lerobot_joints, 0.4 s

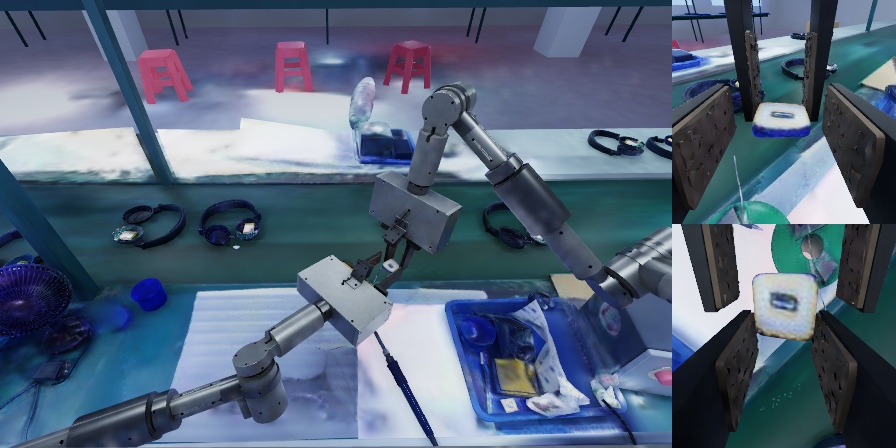R joints 155 -87 -104 -77 56 122 -78, 501 -120 139, -10 10 -99, 73 68 0, 27. L joints 72 107 -37 -94 47 29 -62, 481 -97 142, 67 -72 -15, -73 -68 0, 44. Torso joints 142. Base. Camera 81 0 623, 74 0 -68, 0 -100 0
{"right_j1.pos": 154.7, "right_j2.pos": -87.3, "right_j3.pos": -104.2, "right_j4.pos": -77.4, "right_j5.pos": 55.8, "right_j6.pos": 121.8, "right_j7.pos": -78.5, "right_grip.pos": 35, "left_j1.pos": 71.6, "left_j2.pos": 107.2, "left_j3.pos": -36.5, "left_j4.pos": -94.1, "left_j5.pos": 47.4, "left_j6.pos": 29.5, "left_j7.pos": -62.2, "left_grip.pos": 56, "t1.pos": 142.0, "forward.pos": 0.0, "left.pos": 0.0, "turn_left.pos": 0.0}

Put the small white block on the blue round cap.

{"right_j1.pos": 154.7, "right_j2.pos": -87.3, "right_j3.pos": -104.2, "right_j4.pos": -77.4, "right_j5.pos": 55.8, "right_j6.pos": 121.8, "right_j7.pos": -78.5, "right_grip.pos": 33, "left_j1.pos": 71.0, "left_j2.pos": 107.4, "left_j3.pos": -36.5, "left_j4.pos": -93.9, "left_j5.pos": 46.6, "left_j6.pos": 29.8, "left_j7.pos": -61.6, "left_grip.pos": 32, "t1.pos": 142.0, "forward.pos": -0.1, "left.pos": 0.2, "turn_left.pos": 0.0}
